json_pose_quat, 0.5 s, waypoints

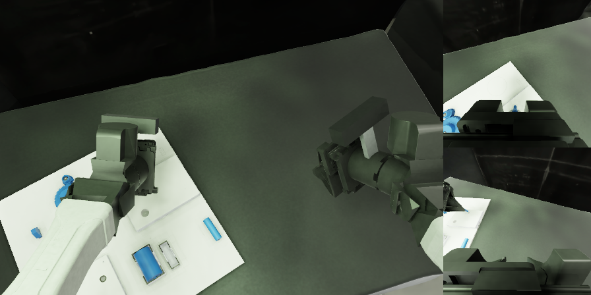R 331 -268 134, 72 27 -64, 35 -94 0, 48. L 438 67 58, 57 -24 -79, -38 -92 0, 10. Camera 140 -7 754, 41 -12 -90, -29 -96 0
{"right": {"position": [0.331, -0.268, 0.134], "rotation": [0.077, -0.892, -0.159, -0.417], "gripper": 0.048}, "left": {"position": [0.438, 0.067, 0.058], "rotation": [0.066, 0.927, -0.183, 0.320], "gripper": 0.010}}

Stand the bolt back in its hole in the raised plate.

{"right": {"position": [0.331, -0.268, 0.133], "gripper": 0.047}, "left": {"position": [0.440, 0.064, 0.060], "rotation": [0.065, 0.925, -0.187, 0.323], "gripper": 0.000}}
